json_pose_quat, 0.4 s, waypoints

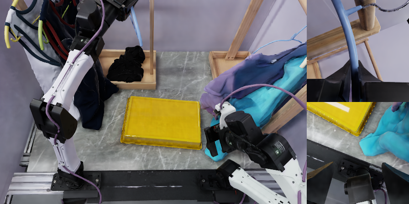R 103 -250 221, 56 23 -79, 39 -92 0, 87. L 510 57 519, 83 -51 23, -35 -15 93, 9. Camera -181 -4 963, 52 -1 -86, 0 -100 1
{"right": {"position": [0.103, -0.250, 0.221], "rotation": [0.062, -0.928, -0.188, -0.315], "gripper": 0.087}, "left": {"position": [0.510, 0.057, 0.519], "rotation": [0.614, 0.584, 0.214, 0.486], "gripper": 0.009}}

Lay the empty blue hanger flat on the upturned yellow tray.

{"right": {"position": [0.103, -0.250, 0.220]}, "left": {"position": [0.426, 0.032, 0.519], "rotation": [0.601, 0.588, 0.183, 0.511], "gripper": 0.000}}
